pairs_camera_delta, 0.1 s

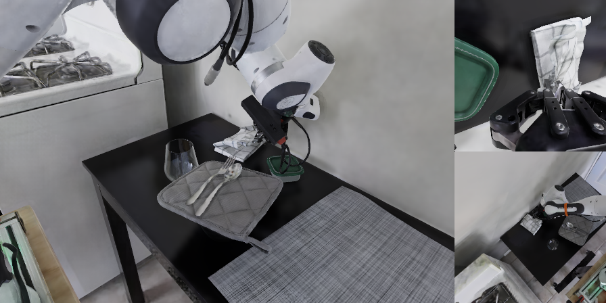R 99 -43 893, -28 47 83, -58 -78 25, 9. Camera 510, 2 -84 -55

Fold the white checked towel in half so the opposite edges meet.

position x=+0 y=+0 z=+0 rotation rx=-0.1 ry=-0.1 rz=+0.0 grip=+17
